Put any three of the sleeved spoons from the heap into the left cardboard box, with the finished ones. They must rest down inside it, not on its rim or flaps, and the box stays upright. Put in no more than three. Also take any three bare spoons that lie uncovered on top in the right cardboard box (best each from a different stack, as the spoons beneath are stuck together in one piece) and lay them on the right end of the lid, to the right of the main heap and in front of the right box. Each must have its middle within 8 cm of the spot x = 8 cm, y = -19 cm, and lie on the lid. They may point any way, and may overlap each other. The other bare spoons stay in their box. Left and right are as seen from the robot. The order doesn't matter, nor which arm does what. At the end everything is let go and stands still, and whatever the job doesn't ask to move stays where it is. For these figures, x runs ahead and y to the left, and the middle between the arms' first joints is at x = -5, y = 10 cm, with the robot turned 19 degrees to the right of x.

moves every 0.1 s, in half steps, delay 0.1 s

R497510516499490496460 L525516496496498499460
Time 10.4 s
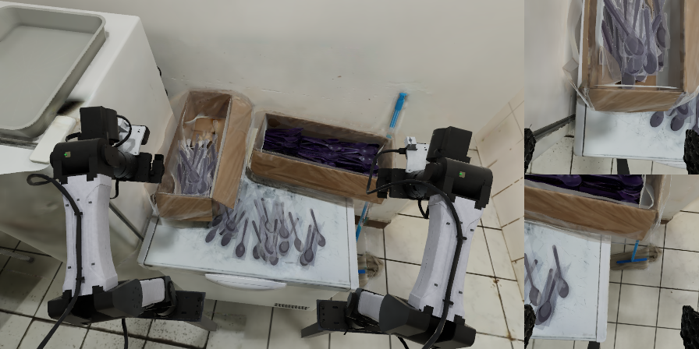C559 R588660340504589545600499493094 L430659349502588547600501494094

R493520531495480491460 L550532493494496499460
R495518530497480491460 L546528492494496497465
R493526537496474487467 L546524490498490498485
R495526542497470483477 L548518490500484498492
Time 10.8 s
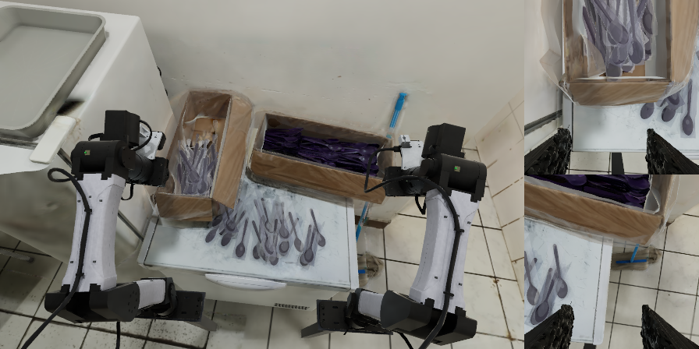C559 R587662343503590544600497499038 L437665348504591541600499490045

R492526545497468483493 L557524488500486498500
R493530550495466481500 L561530488498484498500
R495530550495464481500 L557532490498480498500
R496528548495464481500 L557530490498482498500
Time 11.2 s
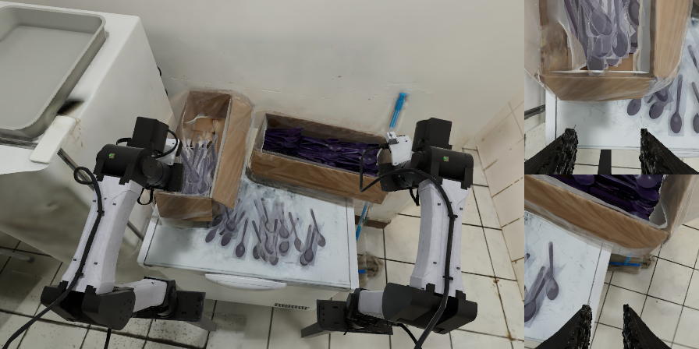C559 R586666349502591542599491514023 L448670347504593537600499492041

R496528548496464479500 L559530490499480496500
R493528550498462479500 L560534492497480495500
R493524550498464479500 L558536494496480497500
R493524552498464479500 L562542495494480497500
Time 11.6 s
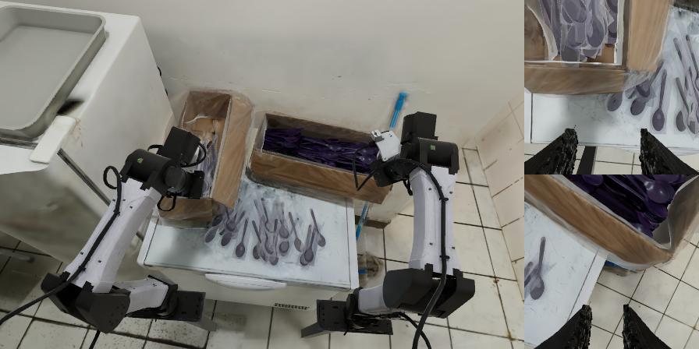C559 R584671356502592540594485531023 L459676344504594535600498494041

R495526554498462479500 L563548497492480499500
R495520552500464480500 L562546497492482499500
R495514554501464480500 L562546497492482499500
R494510556501462480500 L564546495492482499500
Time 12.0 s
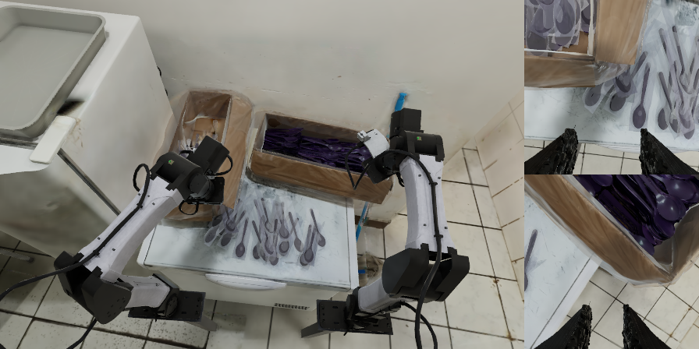C559 R583678362502593536586480547023 L471683342504595530600497498041

R492508556501462480500 L562546493492482499500
R492514556501462480500 L562548493492482499500
R492516556500462480500 L563550491492482499500
R493514554499464482500 L560548492492484499500
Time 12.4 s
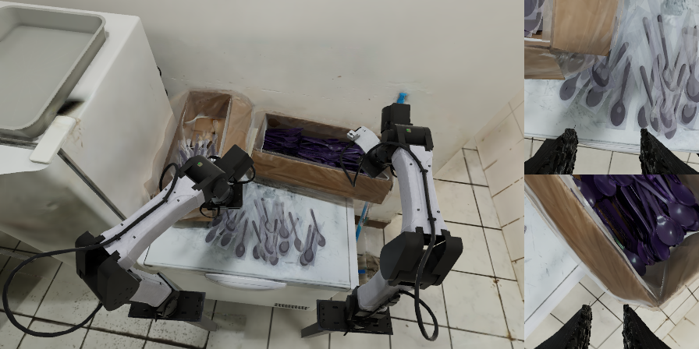C559 R582682369503594535575475561023 L482689341504597526600495502041

R492514556500462480500 L565550491492486501500
R493516554500462480500 L566550491490486500500
R491516551499462482500 L565546491492486499500
R491518553499462482500 L570540492492486497500
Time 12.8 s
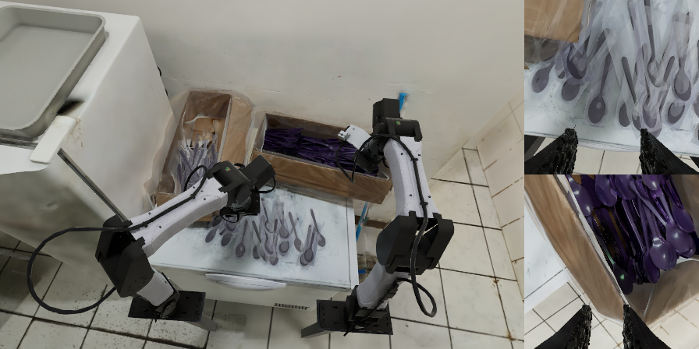C559 R580686377504594534562471573023 L492698339502598521600497506041

R490520555500462480500 L576532493493486493500
R491518553497462481500 L578530493493486493500
R491520553497462481500 L581532492491486492500
R491522553497462481500 L583534490489486492500
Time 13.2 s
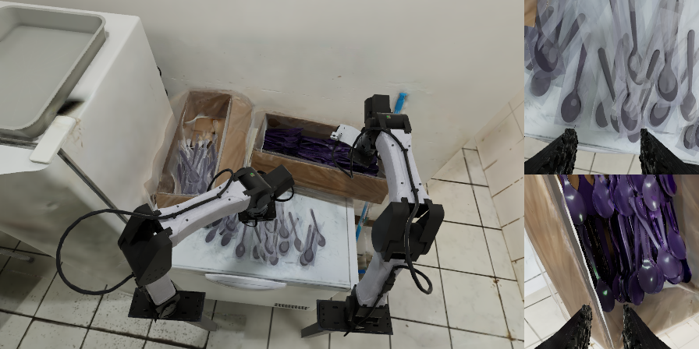C559 R579690384506594533546468583023 L503706338501598518599497510041

R492522545495464481500 L579532487489488492500
R489524549496462479500 L580536486487488494500
R489524549496460479500 L580538484487488494500
R490524545495462481500 L578536485487490494500
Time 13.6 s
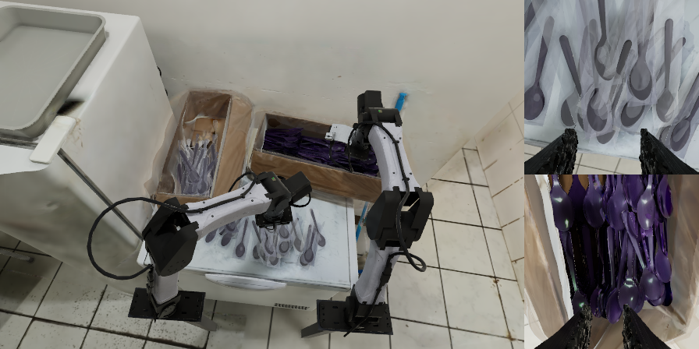C559 R578694392507594533529467590023 L515712337503599514599495514041

R490528543493462481500 L576542483487490496500
R490532543493462481500 L574546482487490496500
R491532537493464481500 L570544482487490496500
R489546539491466482500 L562554480486490498500
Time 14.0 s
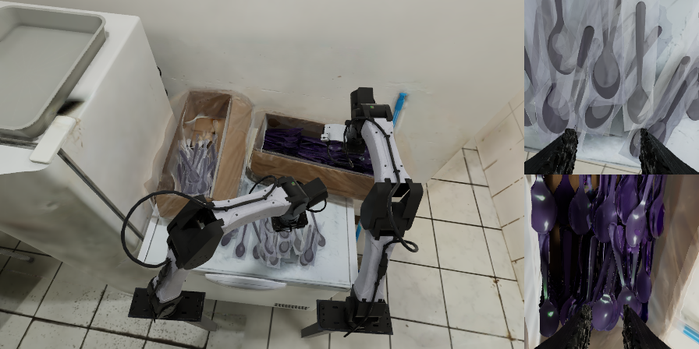C559 R577698399509594533511466593023 L526720336504599510598494517041

R490552545493468483500 L560558482486490498500
R493550541494474487500 L549552484488490498500
R494554533496482489500 L537548486490492498500
R495548530497488493500 L526540488494494499500
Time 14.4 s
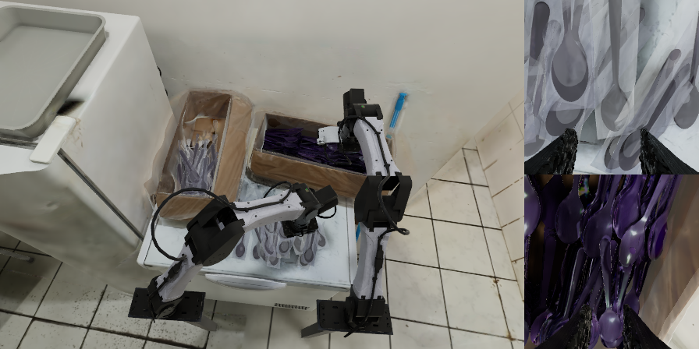C559 R575706405510594531497469595023 L534729334504600506598495520041

R495540530499492494500 L522534490496496497500
R493538527501494496500 L520534491
R494530521 L514528488
R493526517 L506532487493498503500
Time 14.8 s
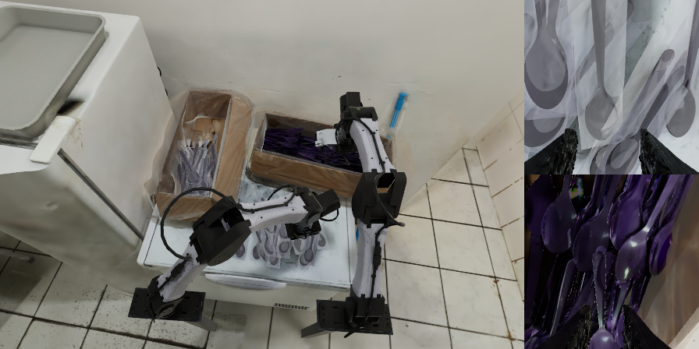C559 R575711408511594531494469595023 L538733335507600506597492521041

R494528513 L502532486493498505500
R494534511496496497500 L500532486493498505500
R494536509494496497500 L498532486493498505500
R495536507494496497500 L498530486493498505500
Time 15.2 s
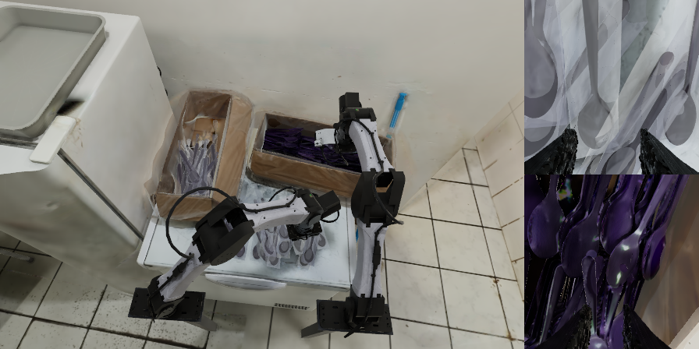C559 R575713410511594533494468594023 L539735335507600506597492521041

R494532509 L497532483493498505500
R494520509 L495530483493498505500
R495514507 L493526483493498507500
R495512505 L489524480493498507500
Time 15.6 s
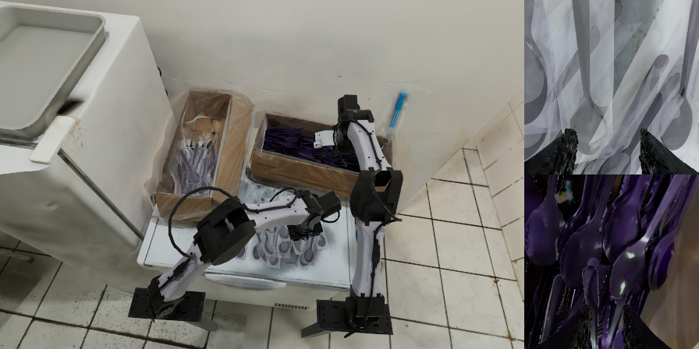C559 R575716411511594532494469595023 L540737335509599507597490521041

R495512505 L489524480491498507500
R495512503 L487524481490498508500
R496512501 L487524481490498508500
R496506499 L487520481492498509500
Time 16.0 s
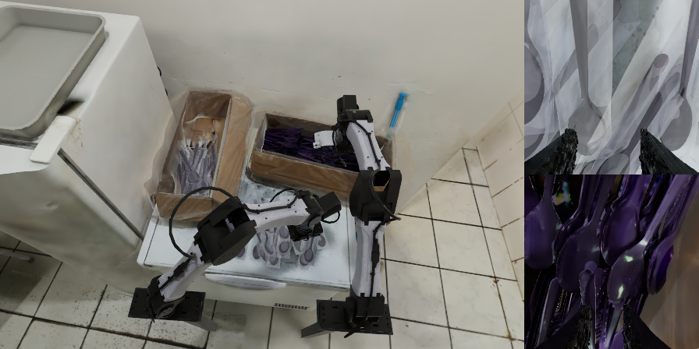C559 R575717411511594532493469595023 L540738335508599506597490521041

L488512486495500507500
L490502488
L489500494
R501502496 L490500496
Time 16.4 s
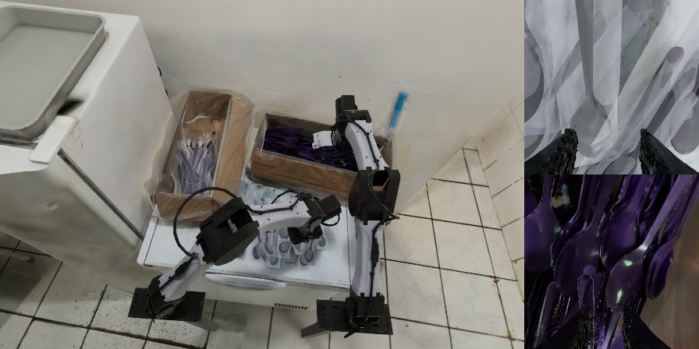C559 R574718412511594532492469595023 L539740333506600504597493522041

R501502496 L494500499
R501502496
R501502496
R501502496
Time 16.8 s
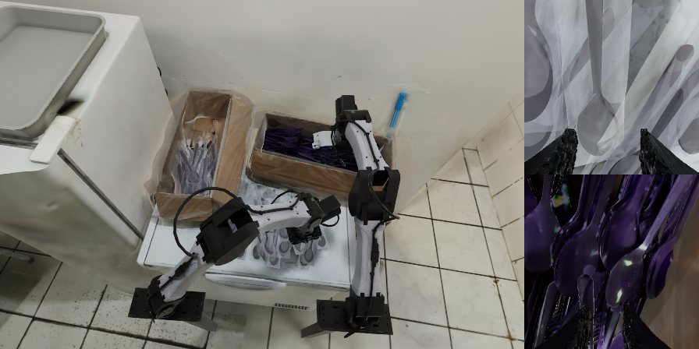C559 R574718412511594532492469595023 L538740333505600503597495522041

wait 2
R499510496 L501508496
R495518493496502499500 L499518492498498502500
R494526489 L500526486
R494528489 L505528485
R494528489494502501500 L506524487500500500500
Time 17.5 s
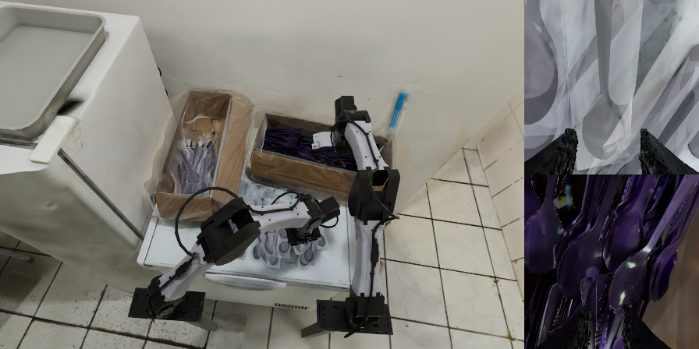C559 R574719411512595530491471595023 L537742332503600502597497522041

R497520495 L509522493500500500500
R498516500 L510520500
R498518500 L510516502
R498522500498502502500 L510514502501500496500
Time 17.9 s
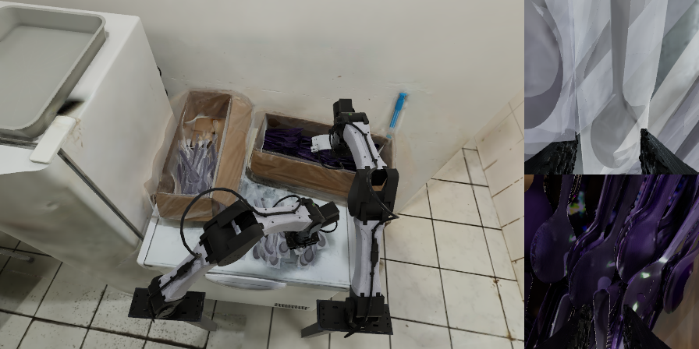C559 R574721410512595528491473596023 L536745330500600501598500522041

R498524500 L510516502500500498500
R498524500498502502500 L508518501
R498520500 L510514502
R498516500 L511506504
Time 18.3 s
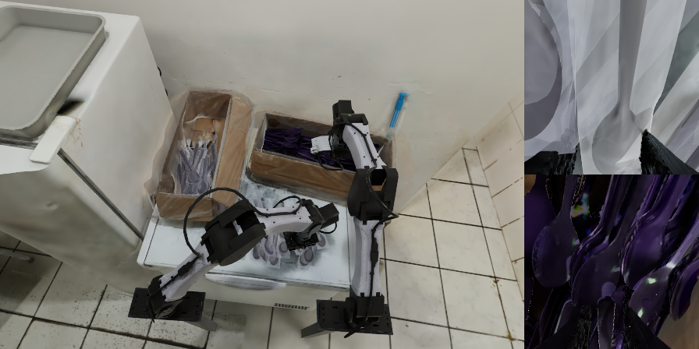C559 R574723409512595527491474596023 L536747329498600500597502522041

R498514502 L513502504
R498514502 L513500504
R498514502 L513500504
R498510502 L513500504
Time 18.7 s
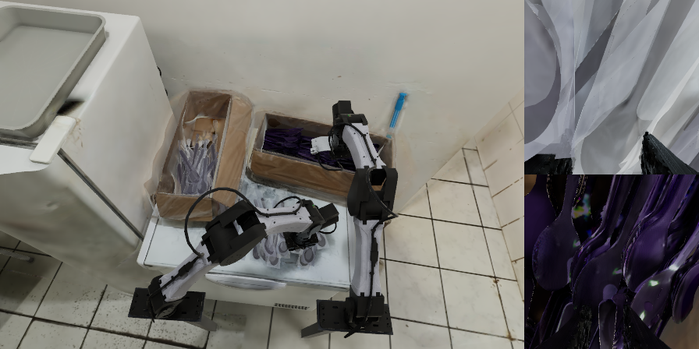C559 R574724409512596527491474596023 L536747329498600500597502522041

R498506500 L510500502
R498506498 L508500501
R498504498 L506500501
hold
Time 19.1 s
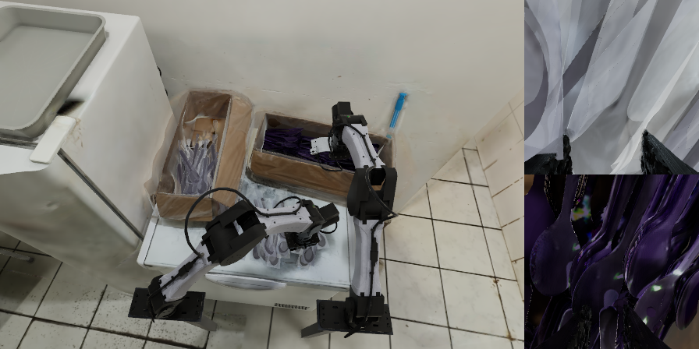C559 R574725409512596527491474596023 L537748330500600501598500522041

hold
hold
hold
hold
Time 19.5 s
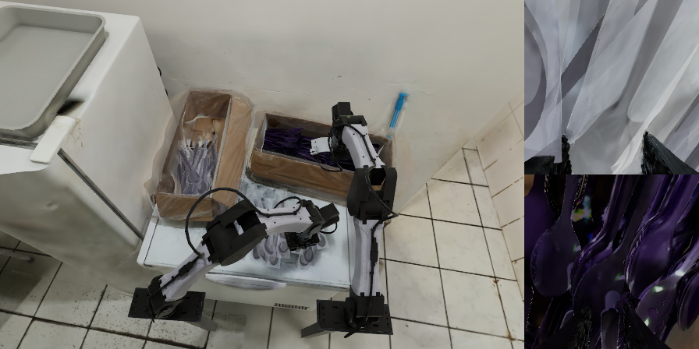C559 R574725409512596526492474596023 L537748330500600501598500522041

hold
hold
hold
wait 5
R500498500500500500477 L498500500500500500460
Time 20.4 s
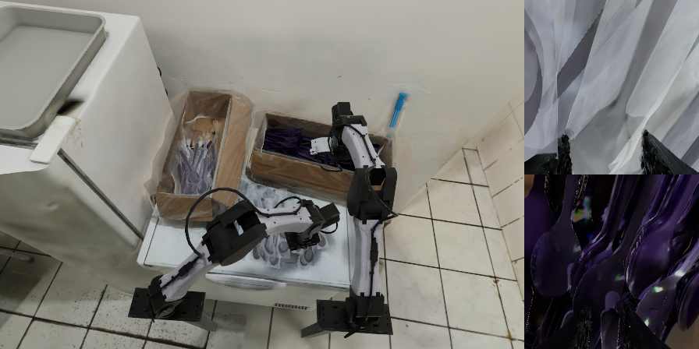C559 R574725409512596526492474596023 L537748330500600501597499522041

R500498500500500500477 L498500500500500500460
R500498500500500500491 L498500500500500500470
R500498500500500500491 L498500500500500500470
R500498500500500500491 L498500500500500500470
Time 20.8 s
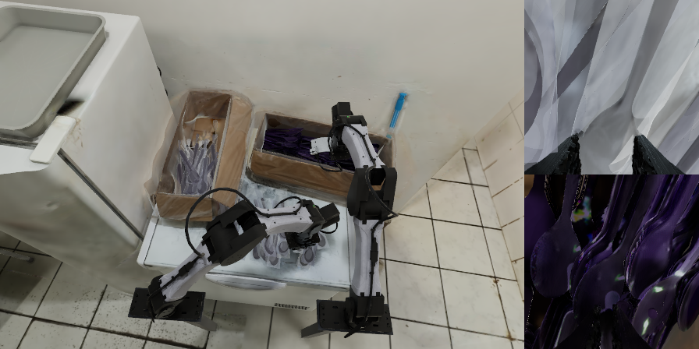C559 R574725409512596527492474596010 L537748330500600501597499522031

R500484502502500498491 L498486500
R499470504506500499491 L498472500
R500448498506500499491 L498452498
R499426494506500499491 L498432498
R500402488508500499491 L499406496
R501382482508500501491 L499386494
R502380478508500501491 L499382492
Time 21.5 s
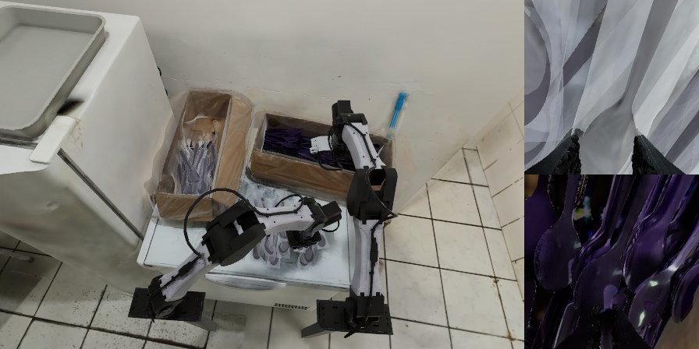C559 R573722409512596526492475596010 L538744330499600500598501522031

R502382478508500499491 L497384491
R503408480506500499491 L491414492
R503430482 L485440491
R502448486 L485456493
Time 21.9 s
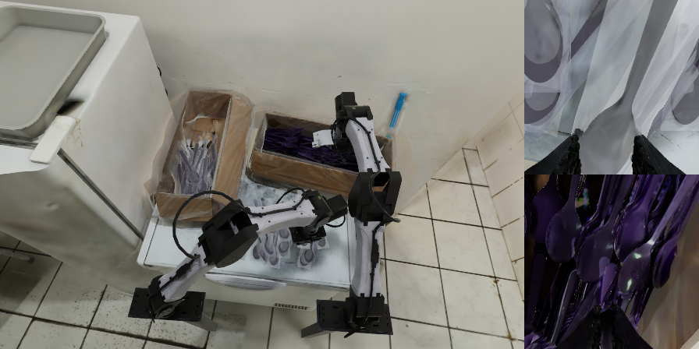C559 R573713408512595528492473596010 L539733330500600501598500522031

R504452489 L490458496
R503450492506500499491 L492458497
R503450494508500499491 L494458497
R503452496508500499491 L498462500
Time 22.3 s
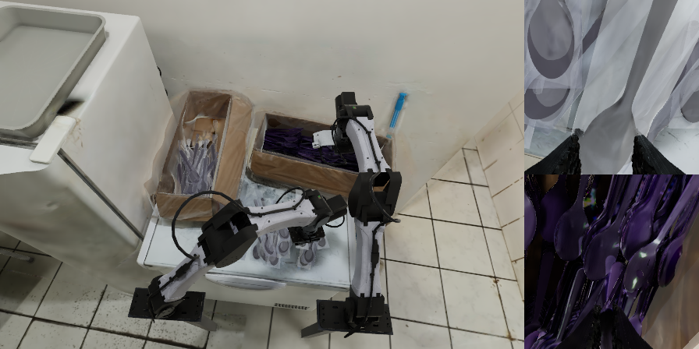C559 R573712406512596526492475596010 L538732329499600500598501522031

R502460498508500499491 L500472500
R502480498 L500488500
hold
R502514500 L500504500
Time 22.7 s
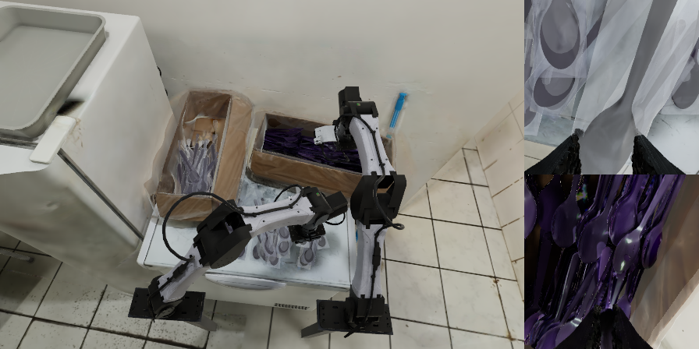C559 R573704406512594531492470595010 L537727329501600501597499522031

R504514501 L502504500
R502514500 L502504500
R502514500 L502504500
R502514500 L502504500
R502514500 L500504500
R502514500 L500504500
R502514500 L500506500
R500514498 L500504500
R500514498 L500504500
R500514498 L500504500
R500512498 L500504500
R500512498 L500504500
R500512498 L500504500
R500510500 L500504500
R500508500 L500504500
R500504502 L500504500
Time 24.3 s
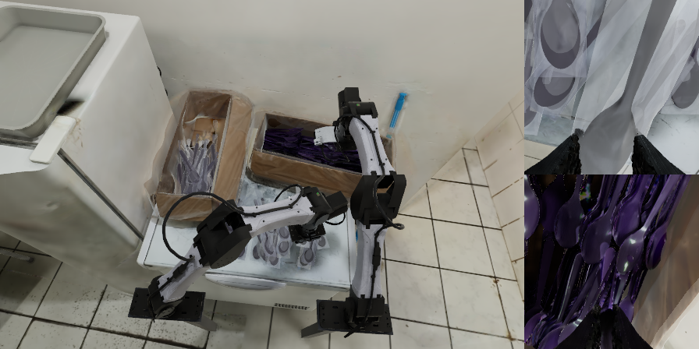C559 R573706406512595530492471595010 L538727329501600501597499522031

L500504500
L500504500
L500504500
R500496502 L500504500
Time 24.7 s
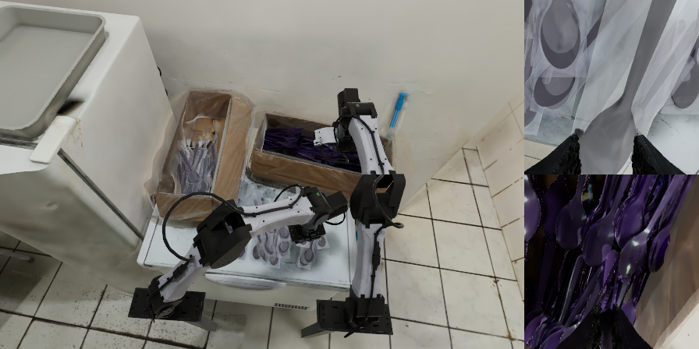C559 R573707406512595529492472596010 L538727329501600501597499522031

R500494502 L500504500
R496478479 L482494511
R490460454 L464484522
R491454450 L459482523
R490424454511512504491 L441468534
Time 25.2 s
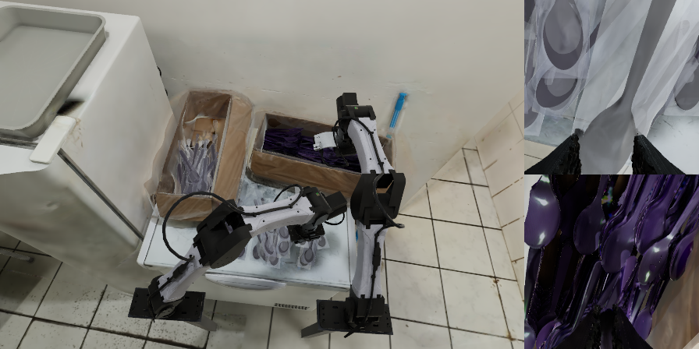C559 R574711401512597522492478597010 L536728329499600500597501523031

R489412457517526505491 L434448543
R492426464515528507491 L442446539503506494490
R495444461511534506491 L438444540503508496490
R498458455509538508491 L431448537502510498490
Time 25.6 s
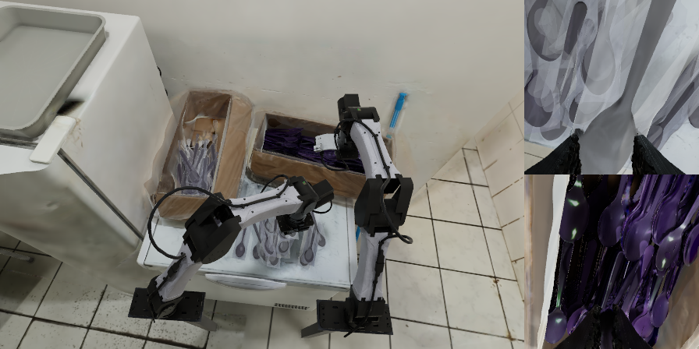C559 R573705395513596523500477597010 L528724335500600500597500525031

R498462455507536507491 L428458526500510502490
R498456453511538508491 L420454531500510502490
R498452453513542508491 L417450532500510502490
R498454453511538508491 L425454525498510502490
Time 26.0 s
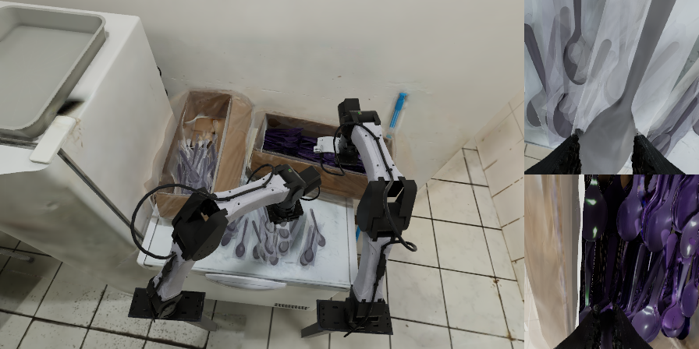C559 R574705388514597518517479596010 L520719342501600501597499524031

R497456457513540508491 L420452527497510504490
R498462453511542508491 L419454524497510504490
R500466455509538508491 L426458519497510504490
R500466455511540508491 L421452523498510502490
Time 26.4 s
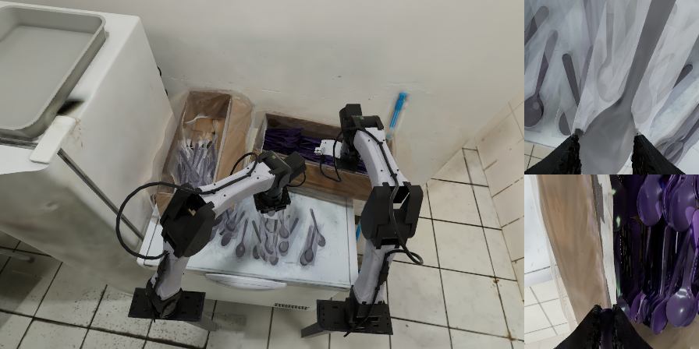C559 R574705381514598515534481592010 L511715348500600501597499523031

R500468451511542508491 L417448524498510502490
R500470455509538508491 L425452521500510502490
R501472458511540508491 L423450525500510500490
R502478456511544508491 L424448527500512500490
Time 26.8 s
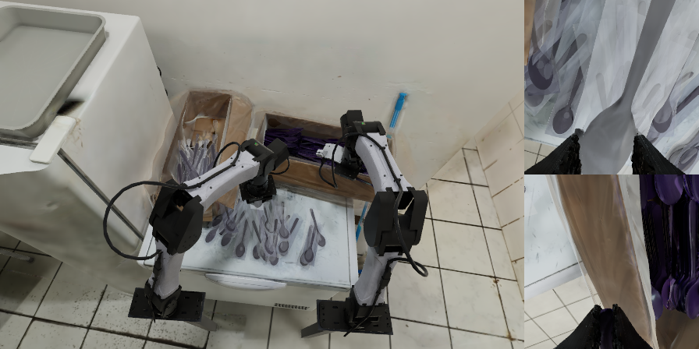C559 R574705374515598512550482585010 L500711353499600499597501523031

R502480456509540508491 L430448526502512498490
R501482462511542508491 L427446532502510498490
R501486462513544508491 L425446532505512497490
R499488461513538508491 L432448527505510497490
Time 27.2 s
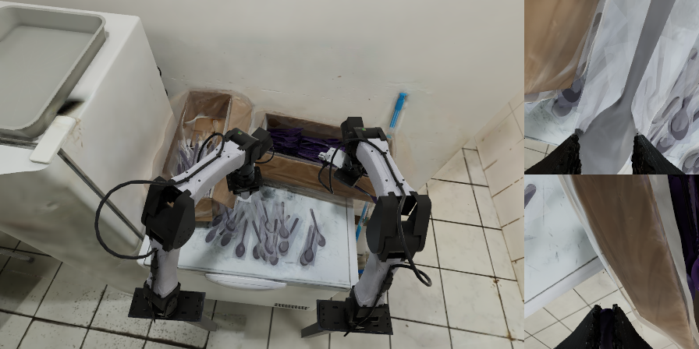C559 R575707368515599507564485575010 L490707359499600498598502521031

R499490461512540510491 L426454528502510498490
R500494465514544511491 L424454529502512498490
R499494469512540510491 L432458527502512498490
R500500467512542512491 L426468528502512498490
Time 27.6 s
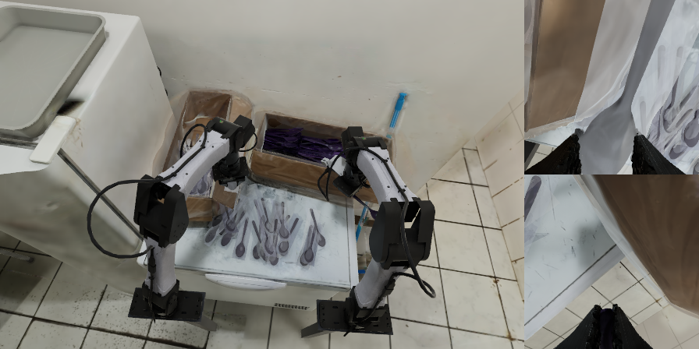C559 R575710360515599504576486564010 L480704365499600499598501521031

R498504467512544512491 L424476527500512500490
R497504469512542512491 L431480524500510500490
R497506471514542513491 L428482530500510500490
R495510471514544513491 L425492532498512502490
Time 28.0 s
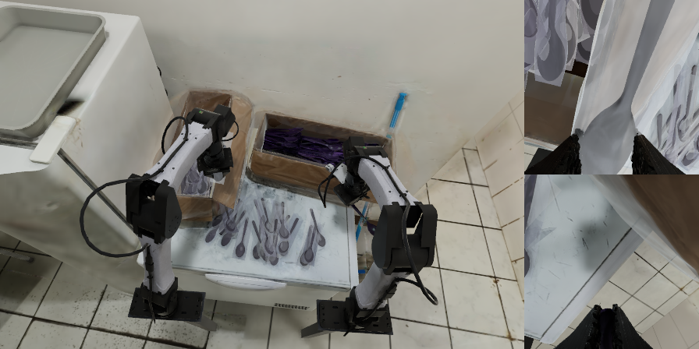C559 R576715354514599500586488550010 L469700370500600501598500520031

R497508473514540513491 L432498527496512501490
R495510473514544515491 L426508528496510501490
R495512473514546515491 L424510529494512501490
R494508475512542512491 L434508527496510501490
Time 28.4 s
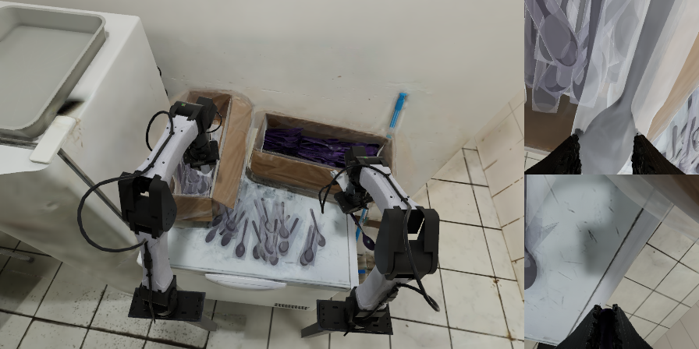C559 R577720348511599498594491533010 L458700376500600501598500519031

R494512475512542512491 L434516531496510501490
R494516475512544512491 L434526529494512501490
R494512477512540512491 L443526525494512501490
R494518479512544512491 L451548522496510501490
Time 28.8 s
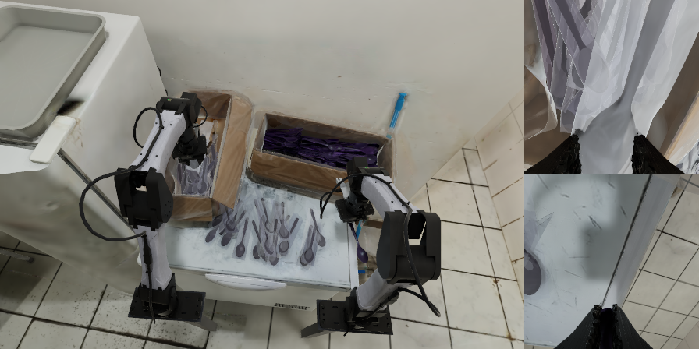C559 R577726342508600495598493516010 L449702382500600501598500518031

R493524481514550513491 L465566516496510501490
R494540479512544512491 L477578518498508500490
R495546483512536512491 L481584517498506500490
R494536497515526509491 L483572517
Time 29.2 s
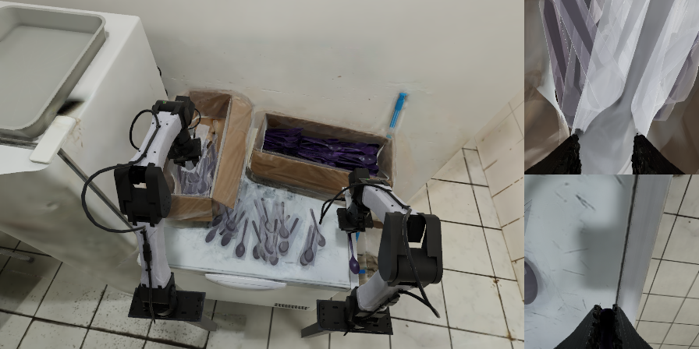C559 R577733336504600493600496497010 L444709384500600498599501516031

R493532507515518509491 L487556516
R492528511513512506491 L489546514
R492530509509510506491 L488542510
R493530505507508507491 L489542506
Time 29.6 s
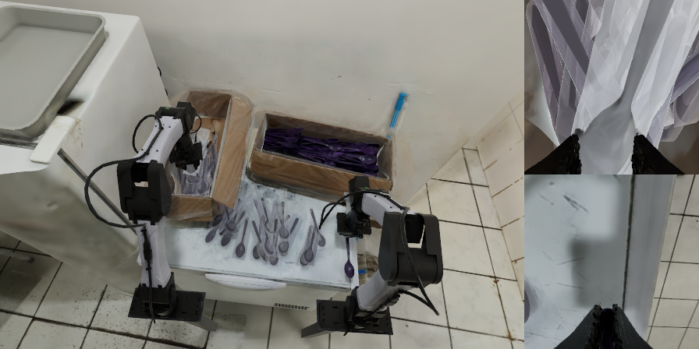C559 R577739335503600497600497491010 L444716385500600499599500515031

R494526501505508507491 L489538506
R494520501505506507491 L489538504
R494518501505506505491 L487538502
R494520501503506507491 L488538500
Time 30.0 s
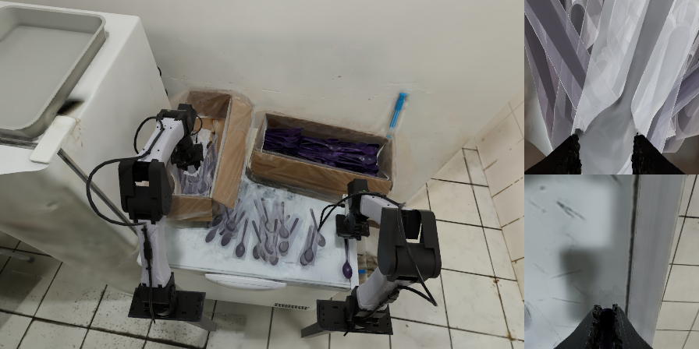C559 R577743336502600498599497490010 L444718387500600500599500515031

R494520499503506507491 L488538498
R494516499503506507491 L488534498
R494508497503506507491 L488528498
R494504499503506505491 L488524498
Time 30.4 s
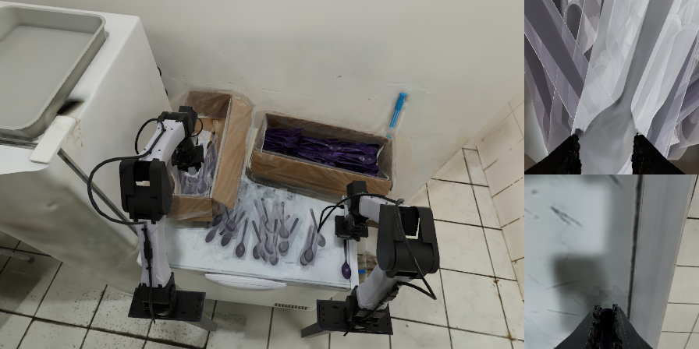C559 R577745336502600498599497490010 L444720387500600500599500515031

R492502497503506507514 L488522498498504502514
R493502495501506506514 L488522498498504502514
R493502493501506506512 L487522496496504501513
R495500495501504504500 L489520496
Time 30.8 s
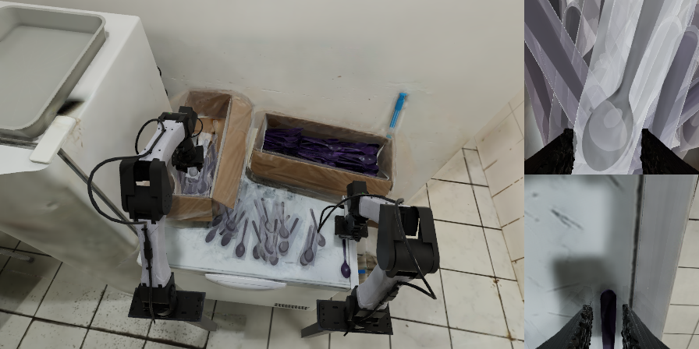C559 R577746336502600499599498489022 L444721387500600500599500515043

R496498499 L490514498
R498496502 L496506499
R499496504
R499496504
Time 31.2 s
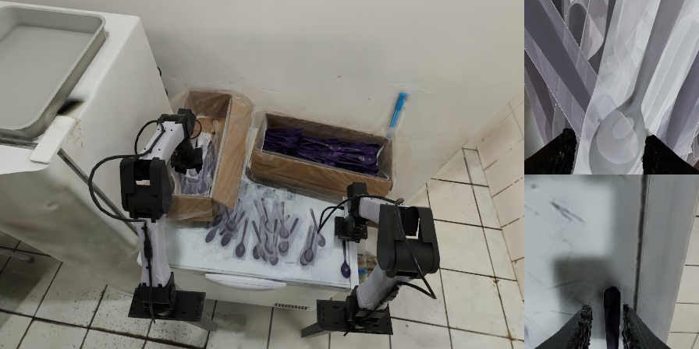C559 R577746335500600498599500488023 L443724387500600499599500513043

R501496504
R502496502
R502496502
R500496502
R500496502
R500496502
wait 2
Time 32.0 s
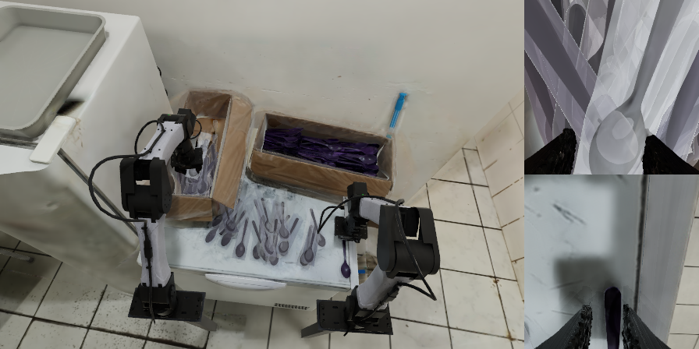C559 R577746336500600499599500487023 L443724387500600499599500513043

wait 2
R500464502 L503468494
R499426506 L504436490
R496408522501486494500 L509400483
R491406537504472489500 L514370480
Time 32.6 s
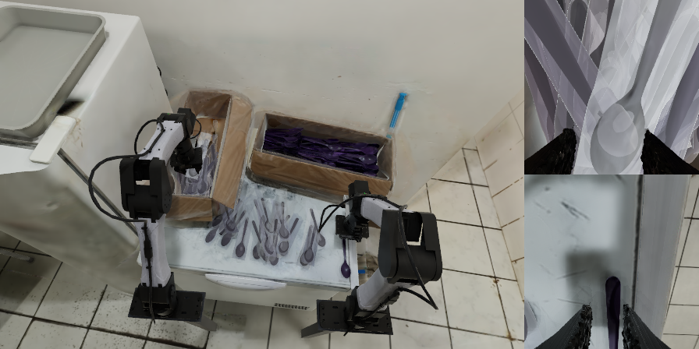C559 R577741337500600501599500487023 L442721386500600498599500513043

R489422541501460484500 L539374462
R488432536500450480500 L565384444498498498500
R493438537500450478500 L581408433
R499442538502452476500 L584422436499492496500
